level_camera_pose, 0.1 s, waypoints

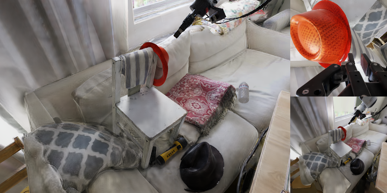R 125 307 727, -67 69 -25, -10 -43 -90, 20. Camera 842, -4 68 73, 100 6 0
R531577432433569475490457410020

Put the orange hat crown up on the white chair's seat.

R519589429431568475490457410019
